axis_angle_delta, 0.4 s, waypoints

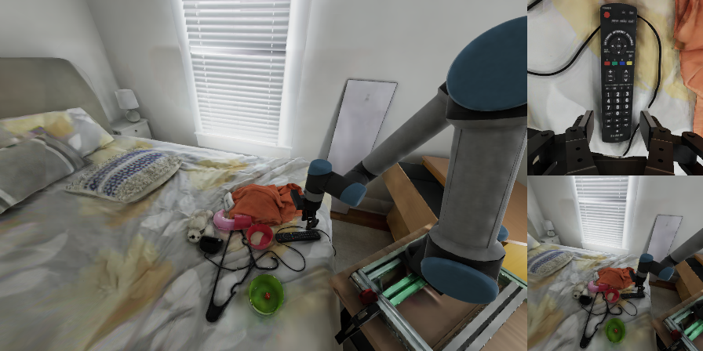R 338 256 89, 0 0 -100, 97 -26 0, 46. Camera -61 661 696, 75 -35 -57, -41 -91 3

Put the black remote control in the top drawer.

position: 0.8 2.4 -8.7; rotation: -0.30 0.95 0.07 0.1; gripper: 7.0
